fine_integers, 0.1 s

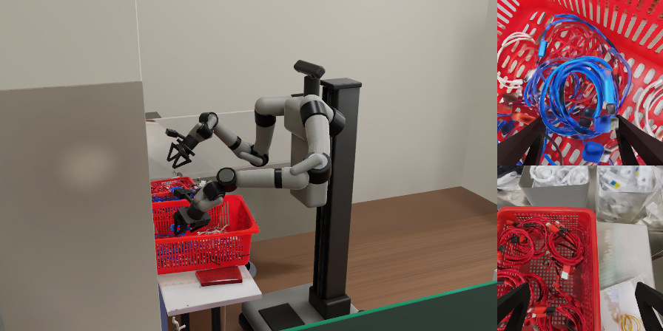R 506 -291 156, 72 -1 -70, 0 -100 1, 89. L 593 178 80, 31 -44 -84, -92 -37 -15, 60. Base. Camera 994 1714 886, -36 -87 -34, -92 38 0
50632,-29077,15595,28870,-12,12168,8902,59265,17830,7997,23241,-16483,7847,6025,0,0,0

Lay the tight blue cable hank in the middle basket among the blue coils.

50633,-29081,15591,28862,-11,12181,8900,59271,17678,8910,23209,-16535,7883,5539,0,0,-1
